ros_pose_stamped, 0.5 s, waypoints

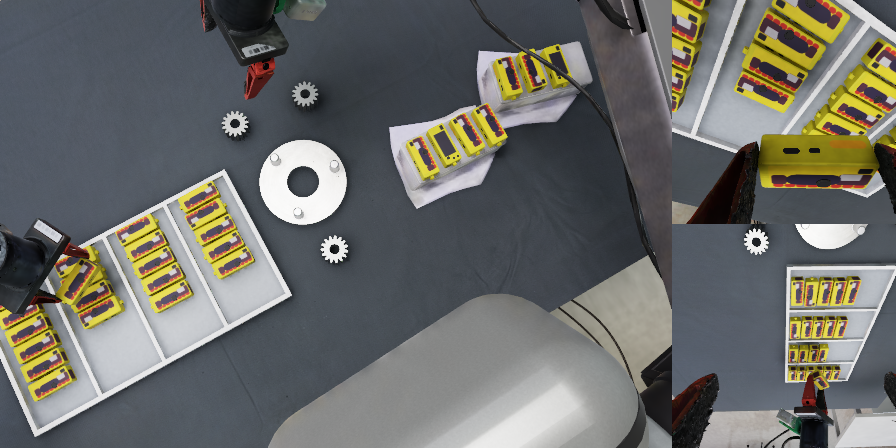R 521 -51 325, -1 35 -94, -100 7 3, 85. L 467 265 132, -17 -13 -98, 44 -90 4, 60. Camera 217 8 919, 15 -10 -98, -55 -84 0
right_pose: {position: {x: 0.5214, y: -0.0508, z: 0.3245}, orientation: {x: -0.670, y: 0.721, z: 0.131, w: 0.118}}
right_gripper: {position: 0.0850}
left_pose: {position: {x: 0.4667, y: 0.2647, z: 0.1323}, orientation: {x: 0.969, y: 0.222, z: -0.100, w: 0.045}}
left_gripper: {position: 0.0602}

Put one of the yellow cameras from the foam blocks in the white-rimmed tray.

right_gripper: {position: 0.0865}
left_pose: {position: {x: 0.3900, y: 0.3711, z: 0.0708}, orientation: {x: 0.990, y: 0.030, z: -0.141, w: 0.002}}
left_gripper: {position: 0.0470}
